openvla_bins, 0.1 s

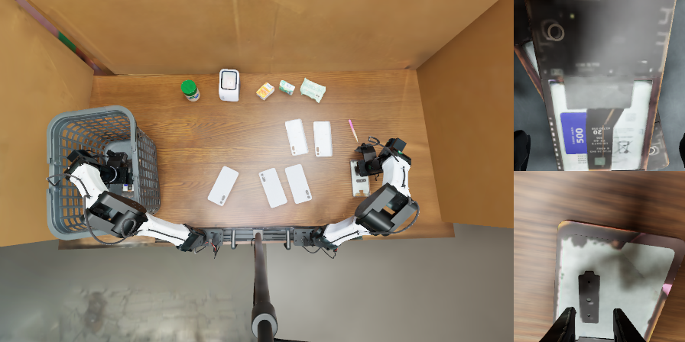R 462 -6 993, -2 13 99, 98 -17 4, 24. L -558 31 957, 2 16 99, 100 0 -2, 95. Camera 1019, 0 -15 -99

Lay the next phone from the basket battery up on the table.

128 128 128 128 128 128 64 128 128 131 128 128 128 255
